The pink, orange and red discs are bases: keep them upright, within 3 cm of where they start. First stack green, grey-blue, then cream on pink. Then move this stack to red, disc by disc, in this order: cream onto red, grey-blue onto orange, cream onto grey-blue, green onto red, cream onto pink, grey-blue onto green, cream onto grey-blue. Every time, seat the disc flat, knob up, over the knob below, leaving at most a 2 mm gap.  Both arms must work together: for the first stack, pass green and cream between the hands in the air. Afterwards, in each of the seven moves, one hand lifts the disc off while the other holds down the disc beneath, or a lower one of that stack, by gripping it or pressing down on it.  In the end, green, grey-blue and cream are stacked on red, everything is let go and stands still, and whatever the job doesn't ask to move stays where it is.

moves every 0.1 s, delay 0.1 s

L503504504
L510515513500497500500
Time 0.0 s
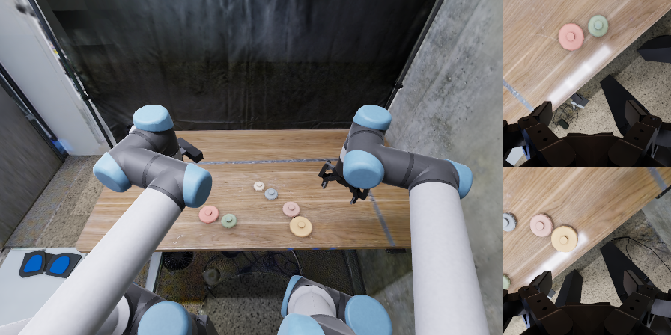C548 R567658365498600500579501438085 L445656361500600501576501435085

L521532527500494500500
L533553540499490500500
L544576550499487500500
L553596554499484500500
L558612552499482500500
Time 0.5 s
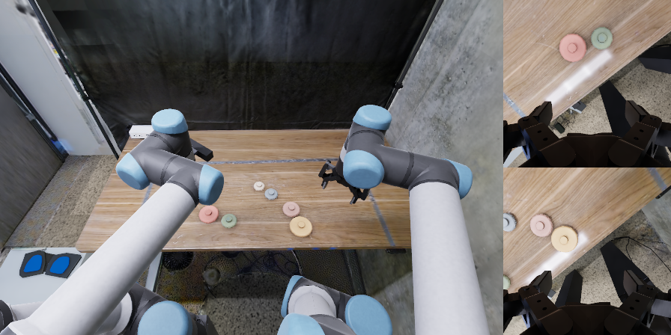C548 R567658365498600500579501438085 L452666371500600502581501441085

L545591537499486500500
L544597529498485500500
L541599520498485500500
L540604514498484500500
L537602507498484500500
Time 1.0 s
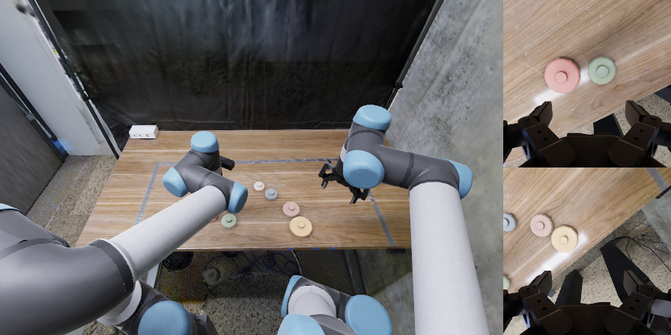C548 R567658365498600500579501438085 L467695384500600501590500456085

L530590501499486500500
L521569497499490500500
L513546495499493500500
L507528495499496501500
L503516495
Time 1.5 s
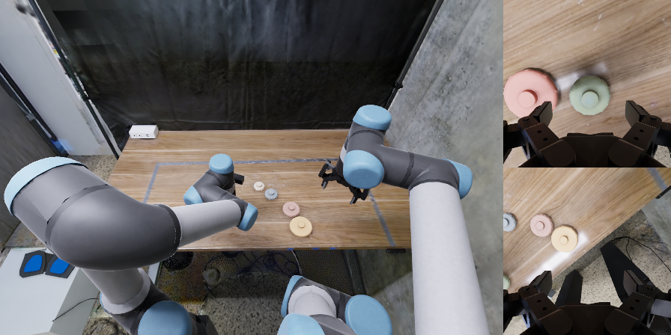C548 R567658365498600500579501438085 L476719386500600501595500468085

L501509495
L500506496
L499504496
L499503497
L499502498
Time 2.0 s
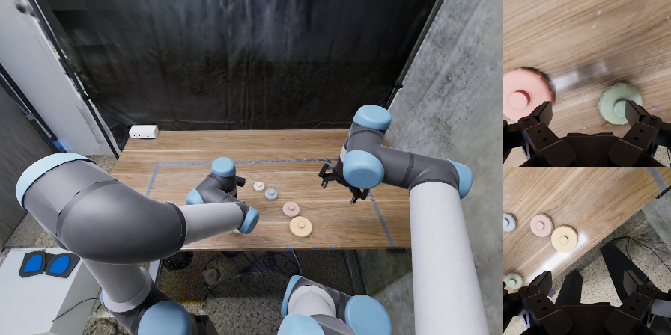C548 R567658365498600500579501438085 L476721385500600500595500469085

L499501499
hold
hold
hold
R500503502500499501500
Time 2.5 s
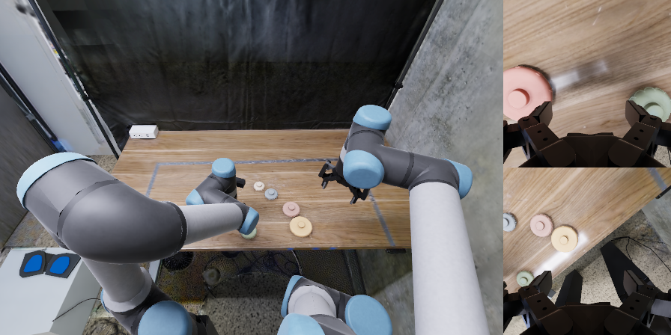C548 R567658365498600500579501438085 L476722384499600500595500469085

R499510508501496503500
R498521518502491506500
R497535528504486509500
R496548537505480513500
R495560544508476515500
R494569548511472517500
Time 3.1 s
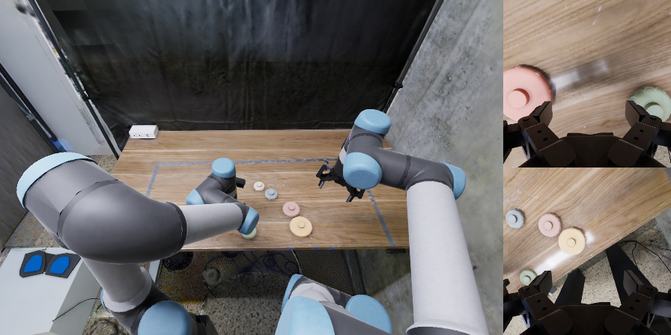C548 R566665371492600503585509447085 L476722384499600500595501469085

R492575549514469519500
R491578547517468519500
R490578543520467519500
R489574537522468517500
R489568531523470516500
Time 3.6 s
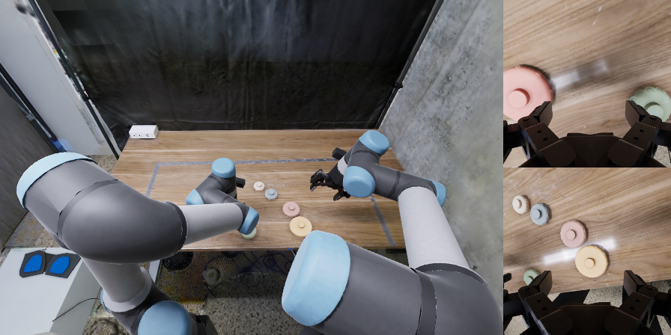C548 R564687386471595511593531479085 L476722384499600500595501469085

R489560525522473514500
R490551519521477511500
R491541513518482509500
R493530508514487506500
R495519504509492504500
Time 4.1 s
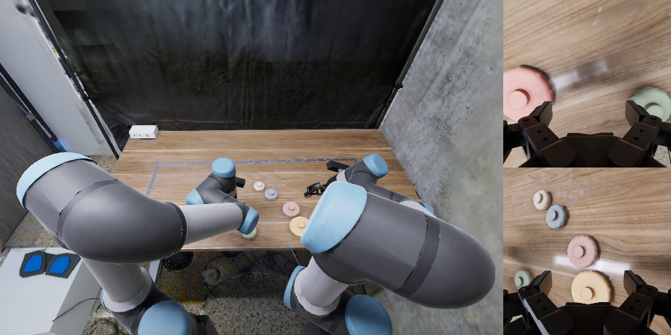C548 R561704394454586521589544513085 L476722384499600500595500469085

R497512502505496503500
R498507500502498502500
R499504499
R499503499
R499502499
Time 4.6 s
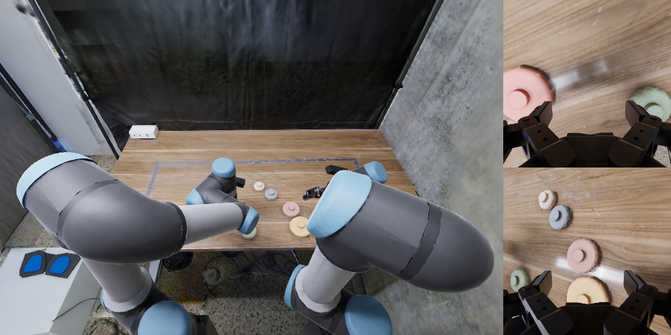C548 R560707395450583524587546520085 L476722384499600500595500469085

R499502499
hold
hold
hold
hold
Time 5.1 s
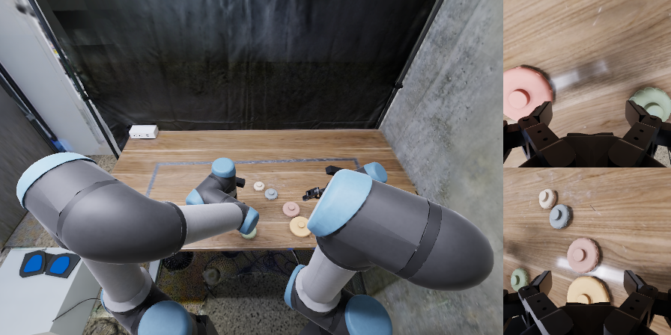C548 R560708394450583523586546520085 L476722384500600500595500469085

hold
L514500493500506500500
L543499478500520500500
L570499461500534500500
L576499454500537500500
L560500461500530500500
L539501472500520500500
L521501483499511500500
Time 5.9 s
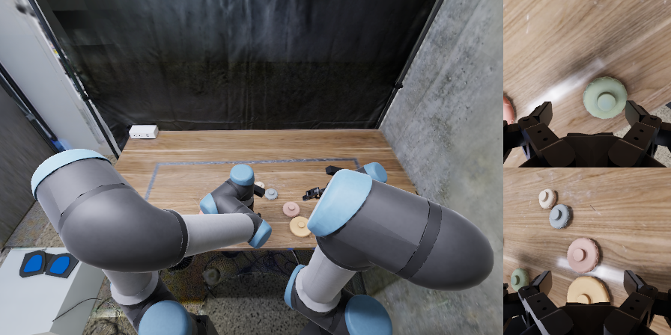C548 R560708394450583523586546520085 L493721376500600500583500444085

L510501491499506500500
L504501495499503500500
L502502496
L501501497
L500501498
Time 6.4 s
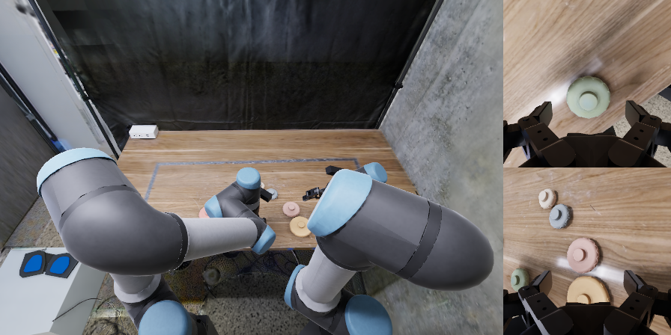C548 R560708394450583523586546520085 L497721373500600500579500438085

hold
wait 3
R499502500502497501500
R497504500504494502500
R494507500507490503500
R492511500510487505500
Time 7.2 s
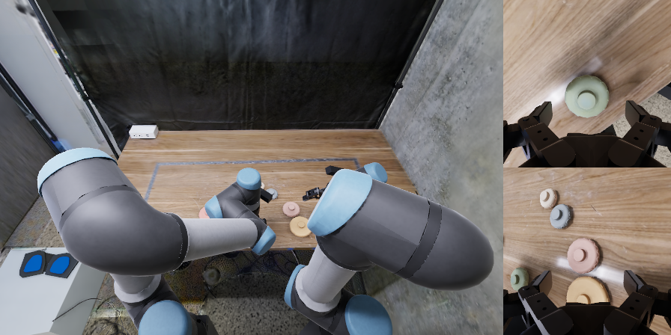C548 R560708394449583524586546523085 L497721372500600500579500438085

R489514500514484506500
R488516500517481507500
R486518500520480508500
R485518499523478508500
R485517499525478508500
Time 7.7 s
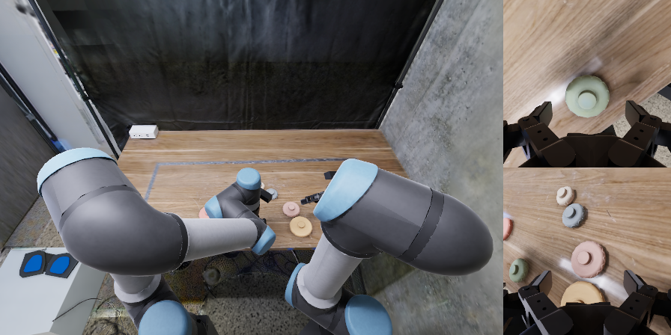C548 R557711395440576526577546544085 L497721372500600500579500438085

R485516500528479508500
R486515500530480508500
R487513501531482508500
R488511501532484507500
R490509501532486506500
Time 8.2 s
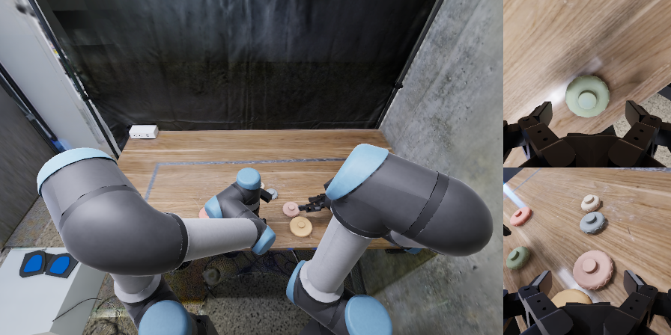C548 R552716395428562531561534572085 L497721372500600500579500438085

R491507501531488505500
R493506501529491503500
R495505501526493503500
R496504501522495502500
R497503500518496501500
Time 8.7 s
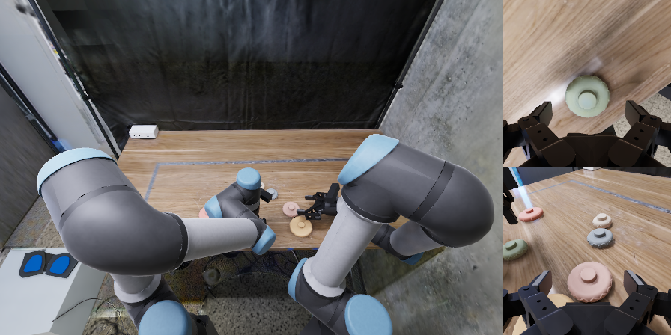C548 R550717396421547539550512586085 L497721372500600500579500438085

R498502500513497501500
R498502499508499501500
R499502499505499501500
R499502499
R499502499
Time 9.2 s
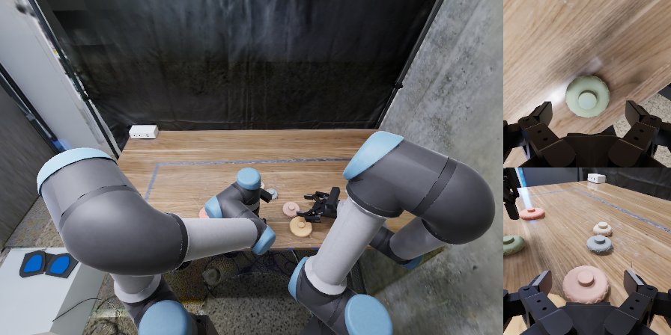C548 R550718396420542543547500588085 L497721372500600500579500438085

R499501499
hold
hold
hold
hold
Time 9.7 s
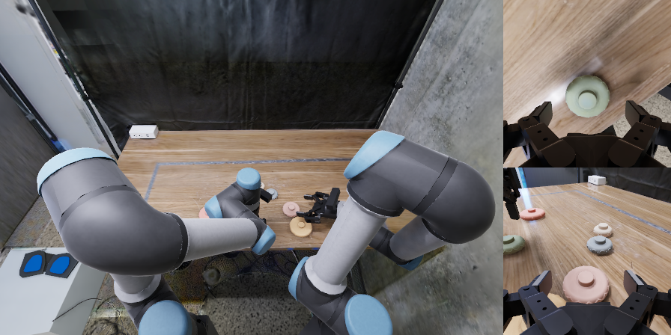C548 R549718396419540543547500588085 L497721372500600500579500438085

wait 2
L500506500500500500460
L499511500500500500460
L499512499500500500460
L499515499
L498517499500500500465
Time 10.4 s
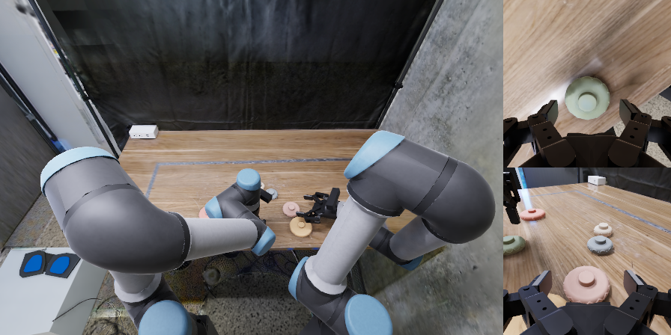C548 R549718396419540543547500588085 L497723373500600500579500438065

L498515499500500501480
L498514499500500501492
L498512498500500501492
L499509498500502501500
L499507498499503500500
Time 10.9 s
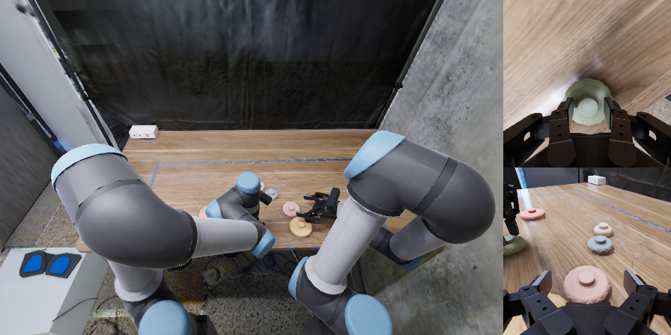C548 R549718396419540543547500588085 L497726373500600500579500438037

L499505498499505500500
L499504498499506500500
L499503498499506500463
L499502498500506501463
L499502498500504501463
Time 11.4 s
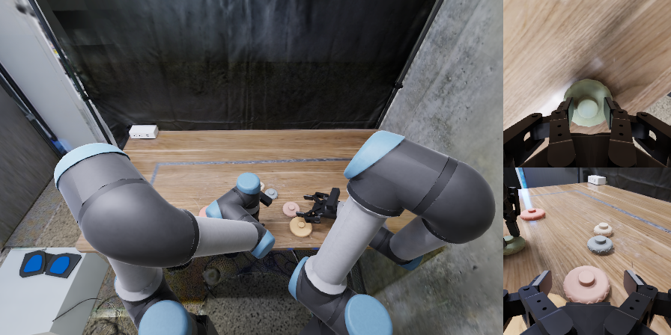C548 R549718396419541543547500588085 L497727373500600500576500435037

L499502498500503501490
L499498498499502500476
L499494498499501500480
L499487498499501500480
L499480499500500500480
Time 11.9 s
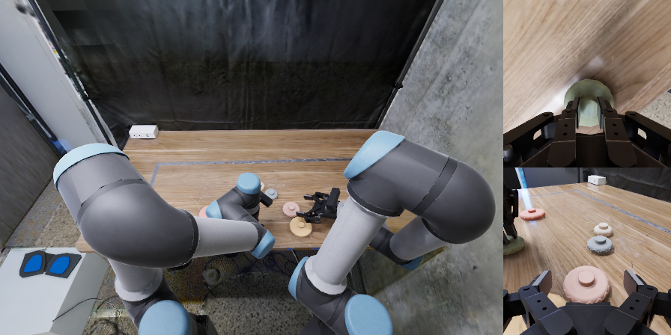C548 R549718396419541543547500588085 L497726373500600500574500432020

L500479500
L500479500
L500485500
L500490500
L501494500
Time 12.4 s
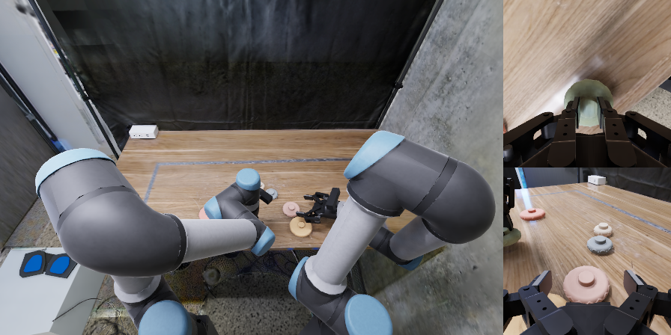C548 R549718396419541543547500588085 L497721372500600500574500432020

L501497501
L501498501
hold
hold
hold
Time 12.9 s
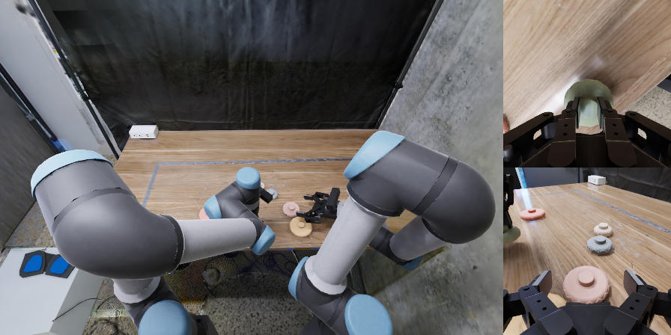C548 R549718396419541543547500588085 L497720372500600500574500432020

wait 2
L507499504
L525496515499502500490
L552491531499503500490
L581488546499505500490
L605487556499506500490
L621489560500507500490
L597493546500506500490
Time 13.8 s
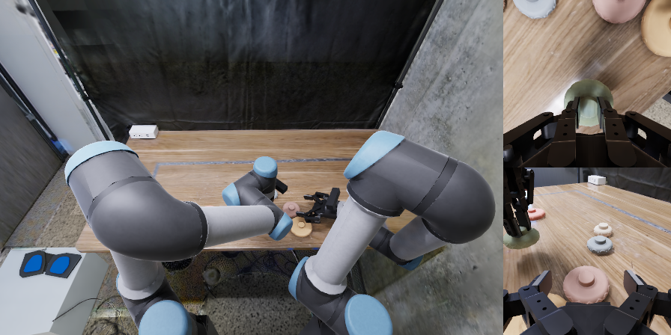C548 R549718396419541543547500588085 L514716383500600500572500430020

L595497542500505501490
L585500534500505501490
L570502527499504501490
L550502518499503501490
L530503510
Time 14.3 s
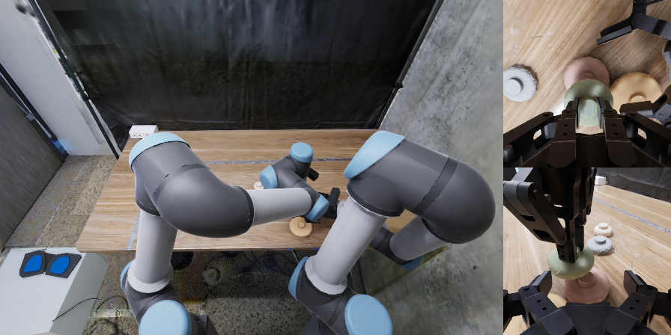C548 R549718396419541543547500588085 L542714396500600500568500426020

L516503504
L508503501
L504504500
L502504499
L501503499
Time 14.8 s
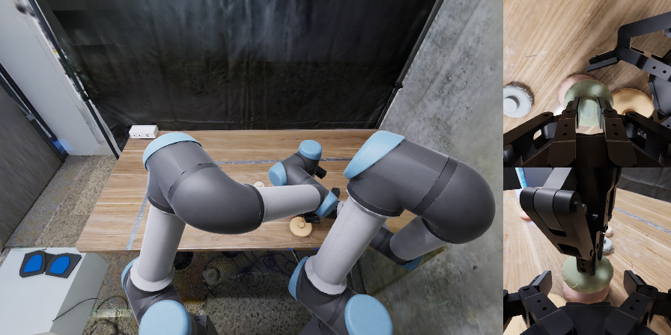C548 R549718396419541543547500588085 L547714398500600500567500426020

L500502499
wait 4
L501499499
L503499498
L504498498
L504498498
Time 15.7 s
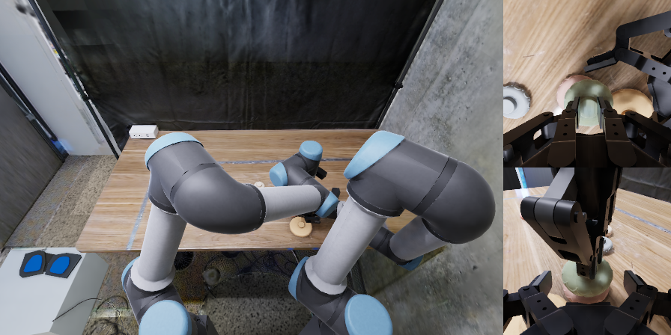C548 R549718396419541543547500588085 L548715398499600500567500425020

L505498498
L505498498
L505498498
L504499499
L504499499
